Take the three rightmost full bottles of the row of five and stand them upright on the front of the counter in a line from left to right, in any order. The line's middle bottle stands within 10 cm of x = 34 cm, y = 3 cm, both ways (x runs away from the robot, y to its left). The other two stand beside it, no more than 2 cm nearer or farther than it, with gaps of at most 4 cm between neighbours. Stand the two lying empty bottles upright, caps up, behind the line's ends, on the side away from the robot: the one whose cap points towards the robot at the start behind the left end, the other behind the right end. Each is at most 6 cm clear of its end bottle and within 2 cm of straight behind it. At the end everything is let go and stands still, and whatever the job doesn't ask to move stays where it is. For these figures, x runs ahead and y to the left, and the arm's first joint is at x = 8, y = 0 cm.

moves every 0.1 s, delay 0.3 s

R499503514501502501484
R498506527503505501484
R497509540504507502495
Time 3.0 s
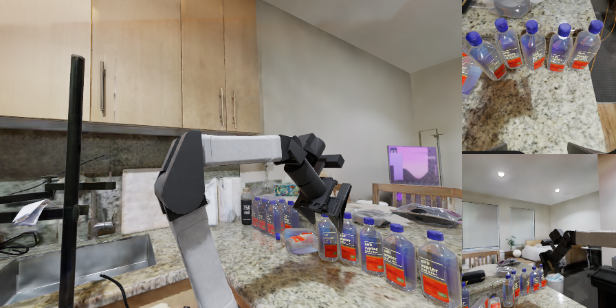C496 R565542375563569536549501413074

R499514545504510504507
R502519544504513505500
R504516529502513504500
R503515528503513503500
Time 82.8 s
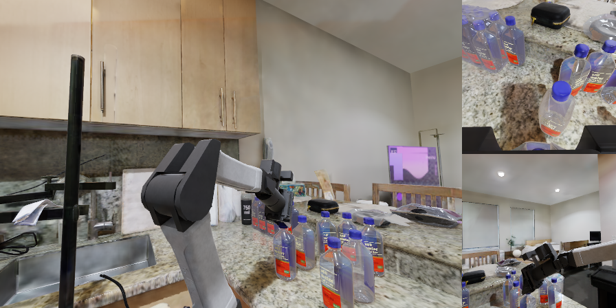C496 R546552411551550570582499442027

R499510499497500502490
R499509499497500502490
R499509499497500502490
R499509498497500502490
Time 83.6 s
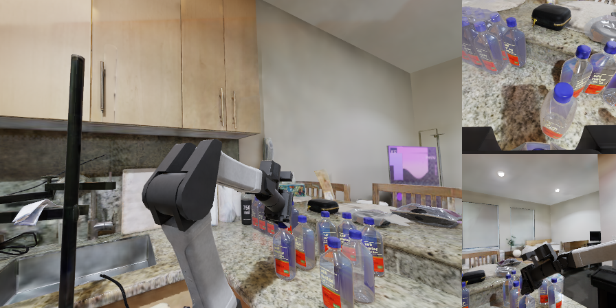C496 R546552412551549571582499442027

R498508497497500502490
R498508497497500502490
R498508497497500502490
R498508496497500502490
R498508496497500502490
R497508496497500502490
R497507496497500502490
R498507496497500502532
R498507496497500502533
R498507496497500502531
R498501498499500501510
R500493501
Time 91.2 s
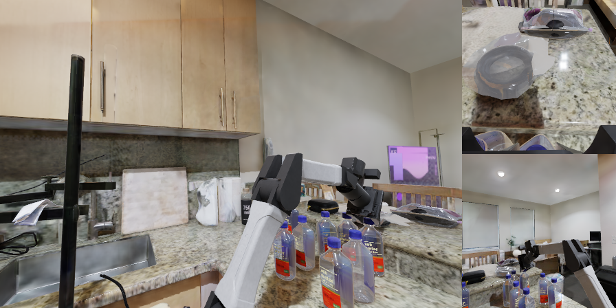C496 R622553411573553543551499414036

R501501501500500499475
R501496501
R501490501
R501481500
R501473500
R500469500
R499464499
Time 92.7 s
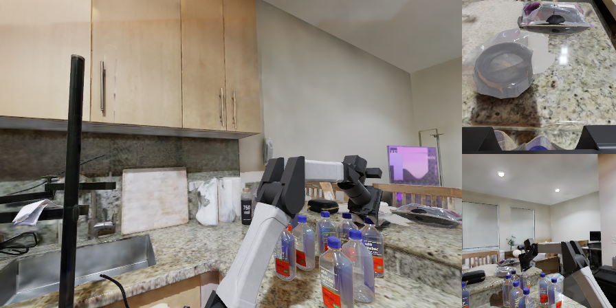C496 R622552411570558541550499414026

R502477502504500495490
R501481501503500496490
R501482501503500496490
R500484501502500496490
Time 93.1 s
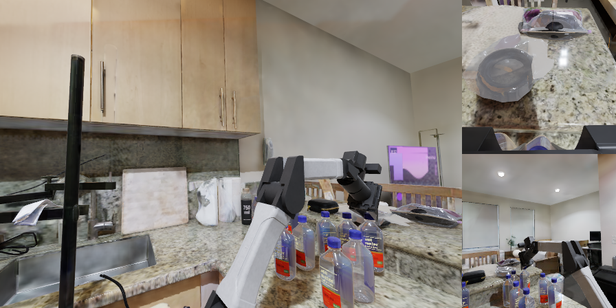C496 R622549411571557541550499414026

R500486500502500497490
R500487500502500497490
R491486496501499497490
R483486492
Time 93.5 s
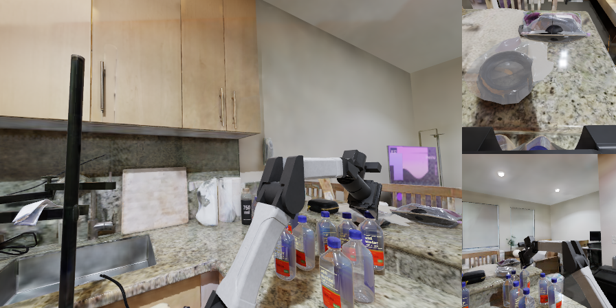C496 R622547411572556542550499414026

R469487489500498498490
R460494488499497500490
R463503492499496502490
R462511498499495502490
R459516505499494503490
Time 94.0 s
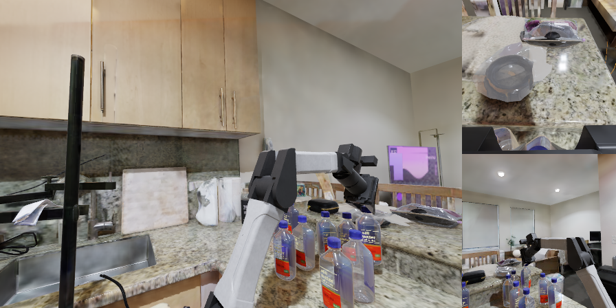C496 R616541408574553543550499414026

R453519509499493504490
R450518510500493504490
R450515507501493502490
R453513503501495502490
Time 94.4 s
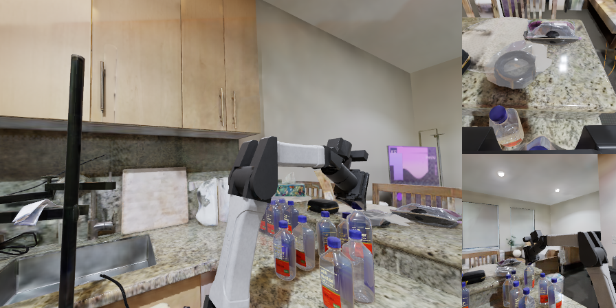C496 R605538403573552544552499414026

R455513498501495502490
R457515495501496502490
R457519493500496503490
R458524490499496503490
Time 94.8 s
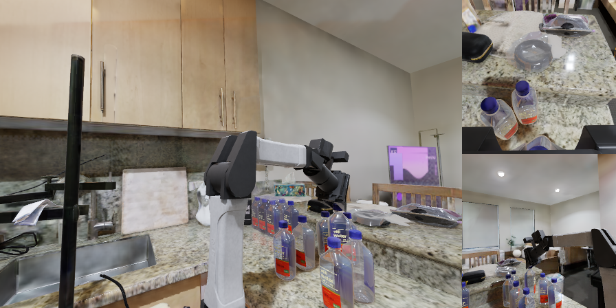C496 R591538403570552548557500418026

R458527489498495503490
R459530488497495504490
R461533488497495504490
R464535489496495504490
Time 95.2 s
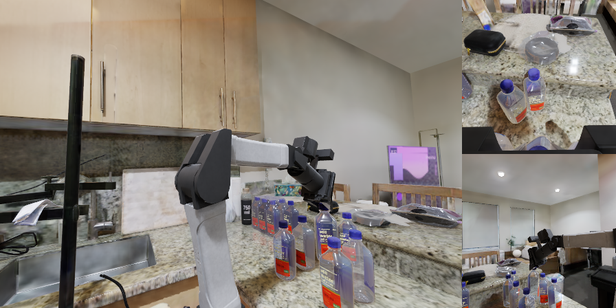C496 R576536398570549552560500420026

R468537490496495504490
R480534497495496505490
R487536501495497505490
R490539503495497505490
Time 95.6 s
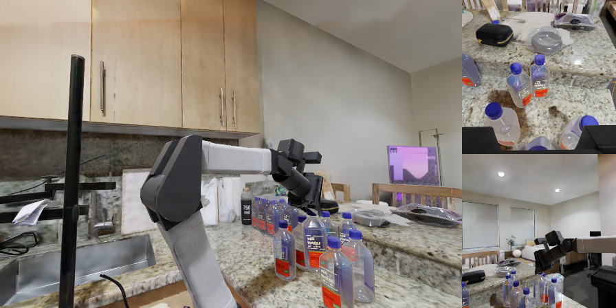C496 R563538392569547555562500422026

R489543502495497505490
R490541501495497505490
R494535504496497504490
R497530506497497503490
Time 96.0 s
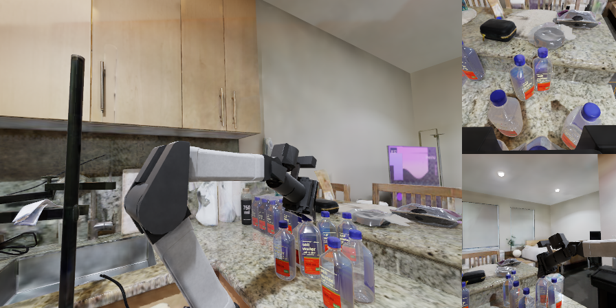C496 R559542390568547556563500422026

R499528507497498502490
R499529507497498503490
R498531506496498503490
R497530506496497503490
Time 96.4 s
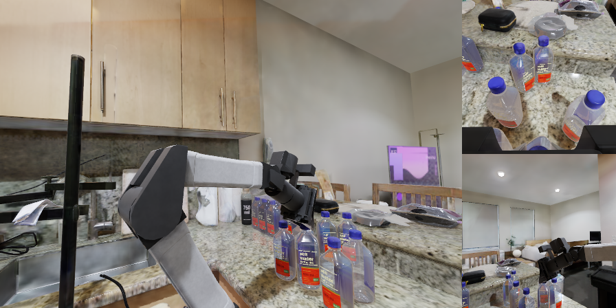C496 R557547389567549555563500423026

R497528506496497504490
R497525505496497504490
R498523505497498503490
R498523505496498503490
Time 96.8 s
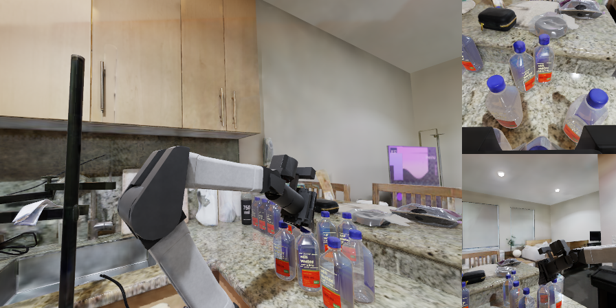C496 R558549389568549556564500423026

R497523505496498503490
R497522504496498504490
R499518503497499504490
R501513502497500503490
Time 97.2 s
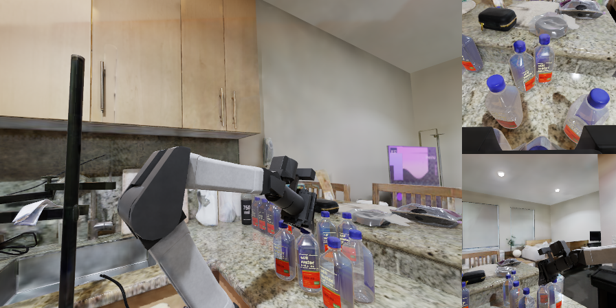C496 R558550390567548556564500423026

R501509501
R499509499498500502490
R498509498498500503490
R497509498497500503490
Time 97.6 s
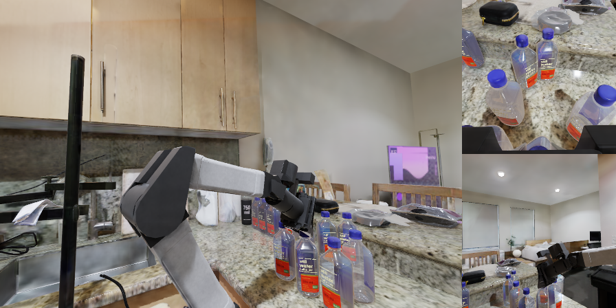C496 R557552391566549556565500424026

R497508498497500503490
R497508497497500503490
R497508497498500503490
R497508497498500503490
R497508497498500503490
R497508497498500503490
R497508497498500503490
R497507497498500503490
R497507497498500502490
R497507497498500502490
R497507497498500502490
R497507497498500502490
R497507497498500502490
R497507497498500502533
R497507498498500502533
R497507498498500502531
R499500499499500501510
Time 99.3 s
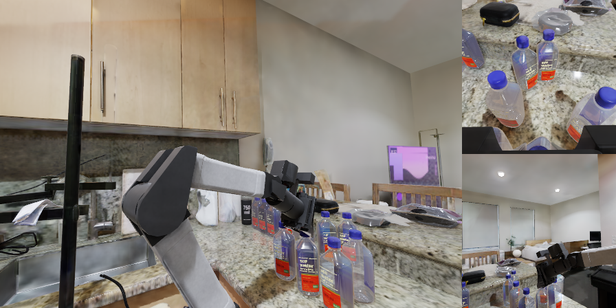C496 R558552391566549556565499424026

R502492501
R503490502502500498500
R503490503503500497500
R503490503503500497500
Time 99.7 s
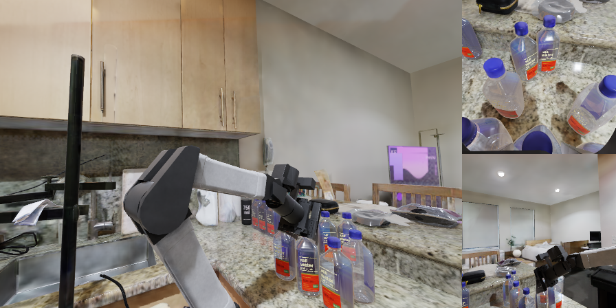C496 R556557390564554554565499424058

R500479500503500497500
R496469497502500497500
R486454490502500498500
R477445484501500499500
R464448478498500502500
R455458475495500506500
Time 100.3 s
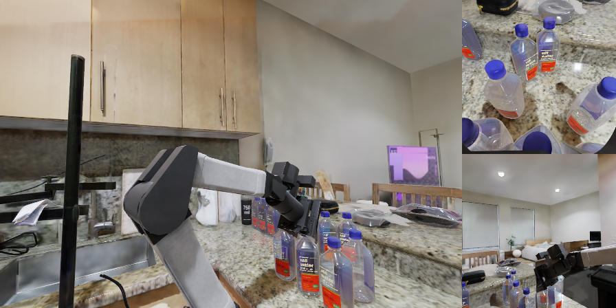C496 R556553390564554555565499424058

R456475473492501509516
R461487472491503510516
R474499476492504508508
R485504482494505506500
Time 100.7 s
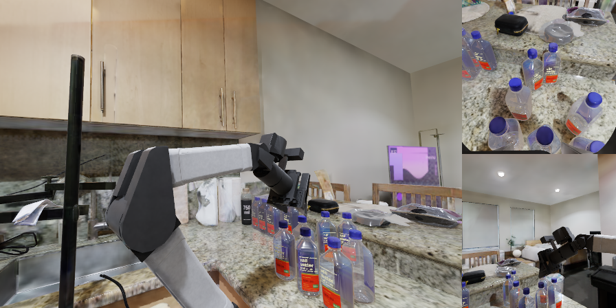C496 R547534387563551558568500427062

R493504487496505504500
R496500491498504502500
R498497494500503500500
R499495496
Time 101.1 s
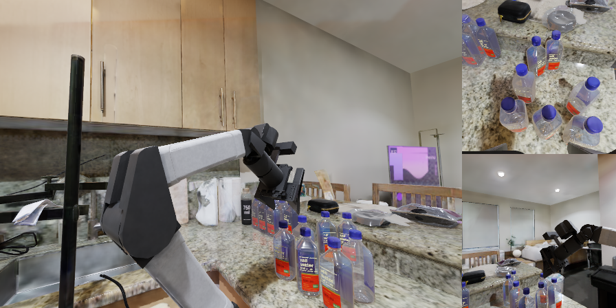C496 R540533382559559554568499426074

R499495497
R499495498
R500496499
R500498499
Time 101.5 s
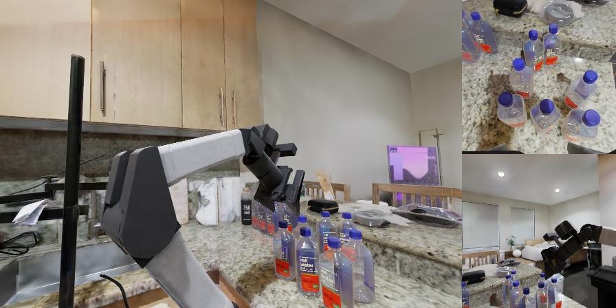C496 R539533381559561552566499425074

hold
hold
hold
hold
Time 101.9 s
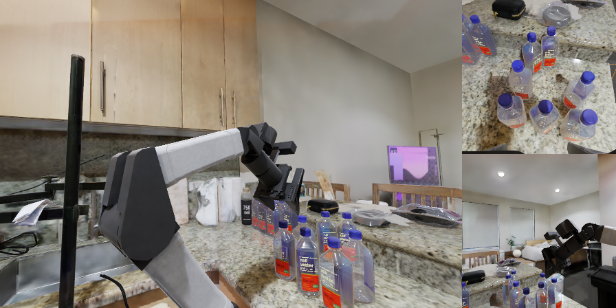C496 R539532381561560552565499424074

hold
hold
hold
hold
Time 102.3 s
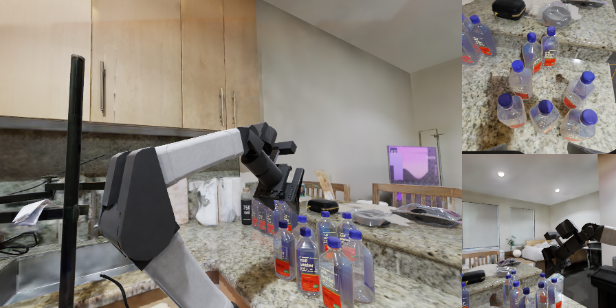C496 R539532381561560552565499424074

hold
hold
hold
hold
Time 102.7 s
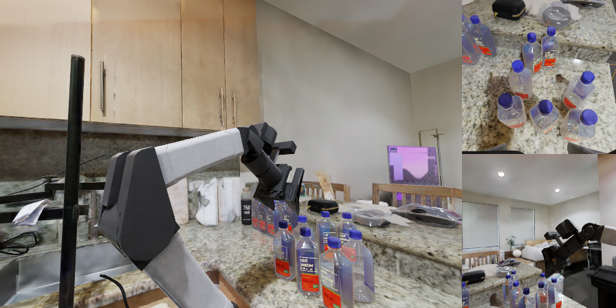C496 R539532381561560552565499424074

hold
hold
hold
hold
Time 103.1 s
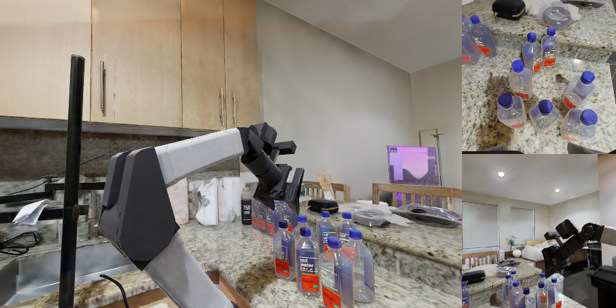C496 R539532381561560552565499424074

done
